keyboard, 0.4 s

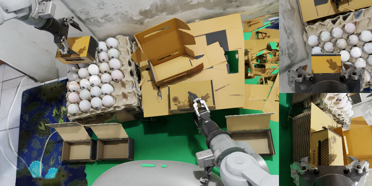R -79 799 254, -40 47 78, -1 -86 51, 97. L -467 683 502, 12 99 11, -12 12 -99, 96. Camera 1006, -30 89 35, 95 32 0

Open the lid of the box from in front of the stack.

R> a1 r7 w10
